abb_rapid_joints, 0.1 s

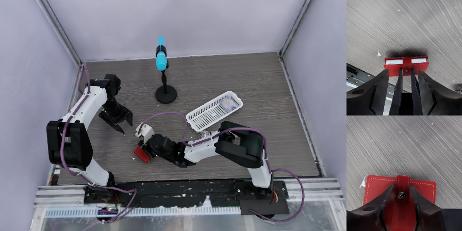R joints 72 113 56 31 17 6, 195 164 52, 53 74 -42, 82 -57 3, 20. L joints -8 92 71 -70 0 -57, 253 241 109, -1 -1 -100, 77 -64 -1, 44. Camera -196 -2 953, 51 4 -86, -1 -100 -5
T_ROB_R: MoveAbsJ [71.8,112.8,56.1,31.1,17.0,5.7], vmax, fine, tool0;
T_ROB_R: g_MoveTo 20.0;
T_ROB_L: MoveAbsJ [-7.7,91.9,71.5,-70.0,0.0,-57.5], vmax, fine, tool0;
T_ROB_L: g_MoveTo 44.2;

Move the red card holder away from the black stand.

T_ROB_R: MoveAbsJ [72.0,116.8,56.5,35.0,16.3,6.4], vmax, fine, tool0;
T_ROB_R: g_MoveTo 0.1;
T_ROB_L: g_MoveTo 43.6;
